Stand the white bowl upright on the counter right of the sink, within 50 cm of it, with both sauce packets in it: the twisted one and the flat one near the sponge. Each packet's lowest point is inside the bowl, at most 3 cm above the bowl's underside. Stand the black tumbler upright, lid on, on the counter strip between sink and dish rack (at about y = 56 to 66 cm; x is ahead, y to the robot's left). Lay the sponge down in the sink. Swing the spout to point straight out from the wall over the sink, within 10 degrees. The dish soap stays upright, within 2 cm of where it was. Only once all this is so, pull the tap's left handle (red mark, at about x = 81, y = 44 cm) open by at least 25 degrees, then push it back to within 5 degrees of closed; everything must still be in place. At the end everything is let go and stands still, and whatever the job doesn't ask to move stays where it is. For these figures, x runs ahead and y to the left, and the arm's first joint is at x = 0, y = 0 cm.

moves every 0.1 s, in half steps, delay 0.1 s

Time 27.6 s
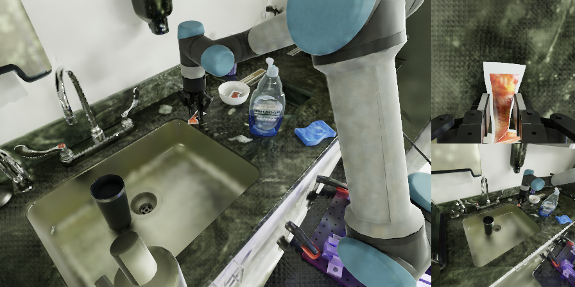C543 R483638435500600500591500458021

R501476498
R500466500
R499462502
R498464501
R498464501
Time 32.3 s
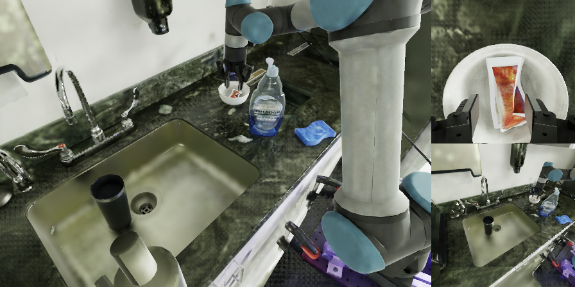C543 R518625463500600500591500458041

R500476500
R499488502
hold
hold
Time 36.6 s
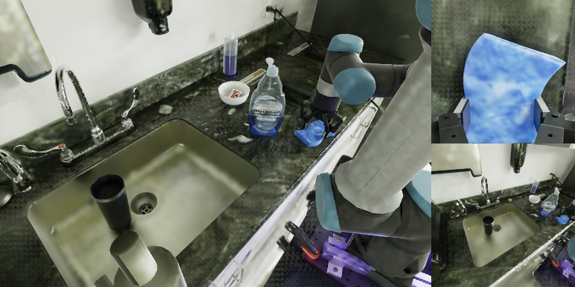C543 R582638410500600500574500433052

R500478500500500500460
R500468500
R500466500
R499468502
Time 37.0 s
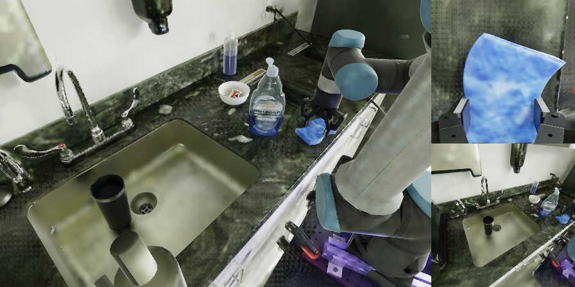C543 R582634410500600500574500433052

R501466502
R501466502
R501462502
R499464502
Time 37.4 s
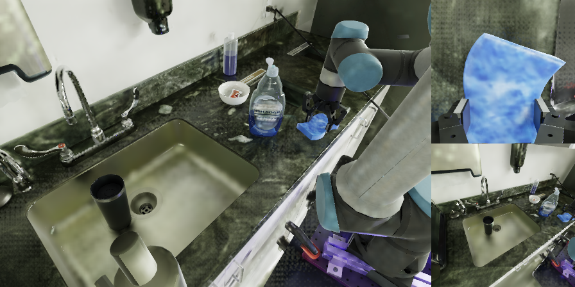C543 R582629410500600500574500433052

R499474502
R501488502
R501496504
R501496504
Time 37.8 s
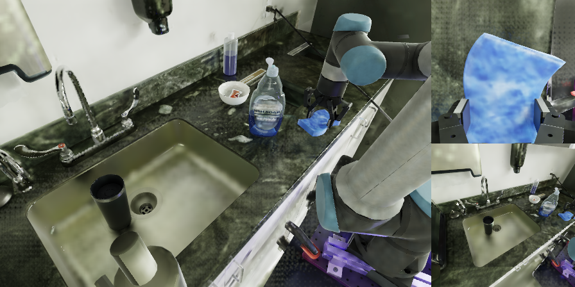C543 R582625410500600500574500433052

R499496502
hold
R488490491
R453470458
R409444409
R378424355
R376418311
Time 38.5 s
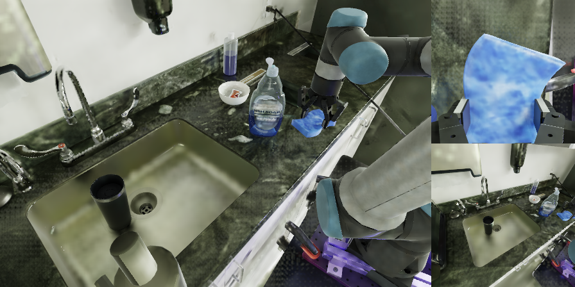C543 R572618400500600500574500433052

R399424279
R432438272
R467456288
R493472328
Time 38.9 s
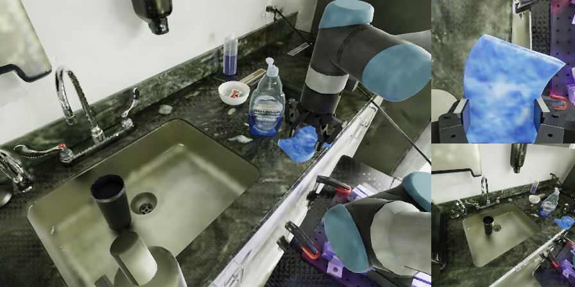C543 R555605361500600500574500433052

R505486389
R505496450
R501502488
hold
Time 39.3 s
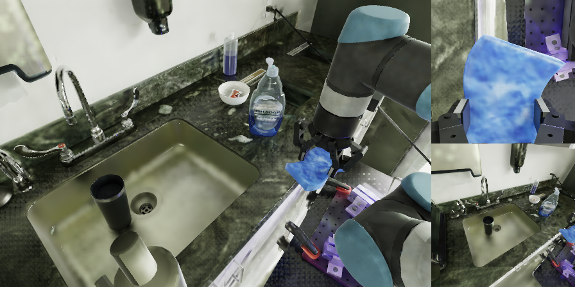C543 R555602343500600500574500433052

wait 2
R498502501
R489500511
R476498527498498499490
R463496544500496500490
R447498558500494500490
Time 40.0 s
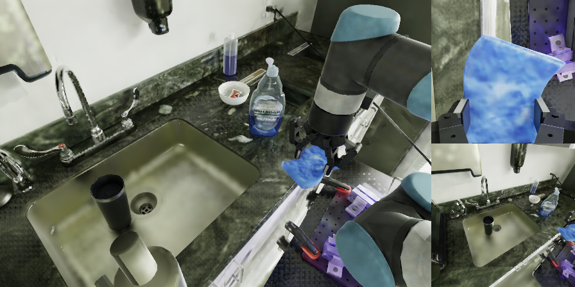C543 R552602345500600500575500433052

R433504569
R419514577500494500490
R407526582500494500490
R394540585500492500490
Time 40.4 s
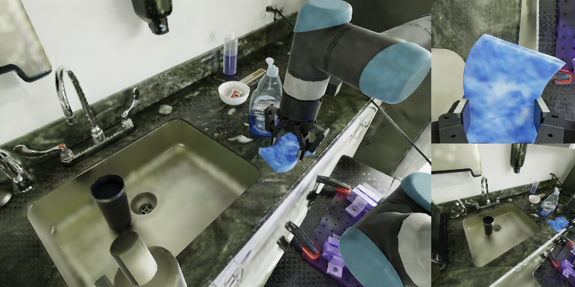C543 R540604358500600500577500436052

R384558584500494500490
R377574578500492500490
R375592572500492500490
R375606561500492500490
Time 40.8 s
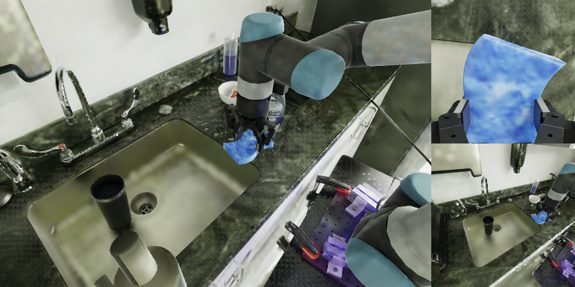C543 R519615373500600500580500440052

R379622550500494500490
R385630535500494500490
R394636523500494500490
R406634512499494502490
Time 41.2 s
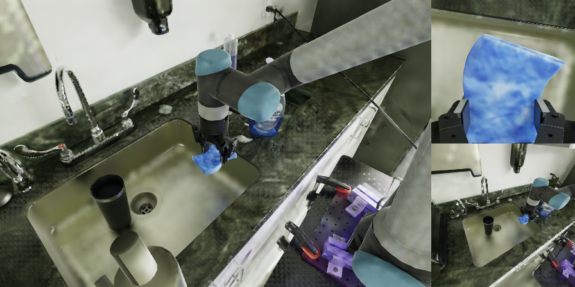C543 R497637381501600500582499443052

R420628505500494500490
R435614497
R450596495500496500490
R465574492
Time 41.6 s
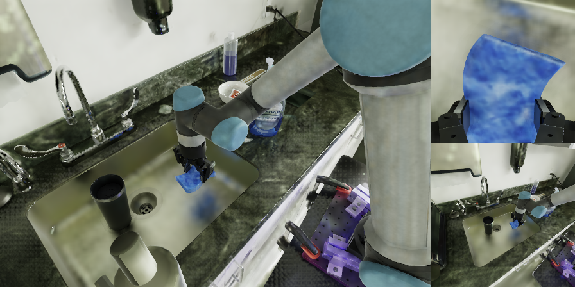C543 R483660382501600500584499446052

R478546496
R488520497
R494506500
R498502501
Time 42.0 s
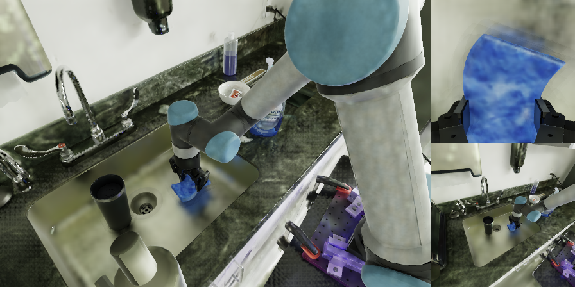C543 R480668381500600500585500447052

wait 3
R498512499
R500524500
R500532500
R500526500
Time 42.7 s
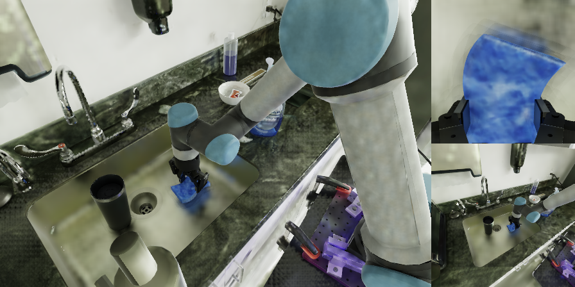C543 R480670381500600500585500447052

R500518500
R500510500
R500506500500498500524
R500504500500498500524
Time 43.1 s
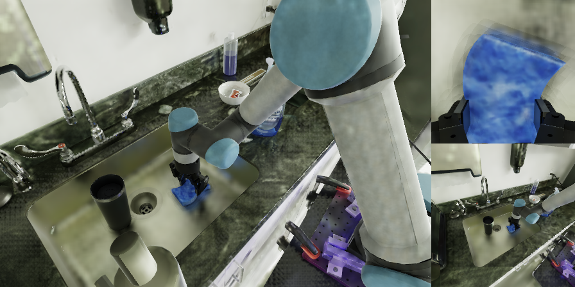C543 R480673381500600500585500447052

R500490500500498500524
R500478500500500500519
R500466500500500500506
R500464500
